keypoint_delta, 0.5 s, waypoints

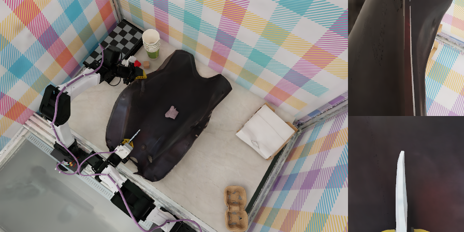R -211 1202 238, 52 33 79, 76 26 -60, 7. L -141 1116 533, 89 45 -6, 44 -84 31, 9. Camera 1293, 0 96 29, 100 0 0

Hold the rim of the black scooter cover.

R535457516500501498482510507 L500500497496509496504494501
